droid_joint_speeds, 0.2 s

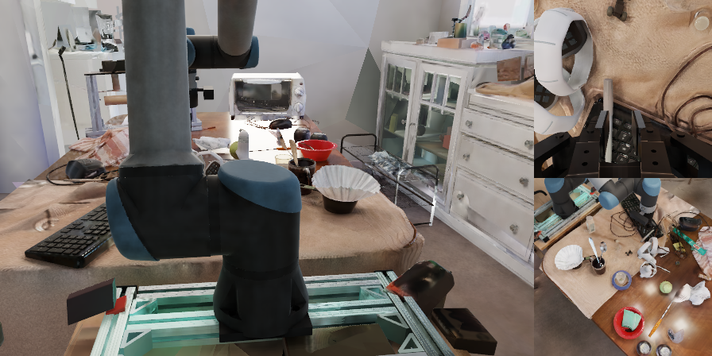R joints -179 -72 104 -120 -89 88, 557 145 128, -3 1 -100, -100 -5 3, 21. Camera -559 56 440, 93 -11 -34, -12 -99 0

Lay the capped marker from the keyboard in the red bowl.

[0.30, 0.23, -0.10, -0.09, -0.17, 0.35, 0.76]
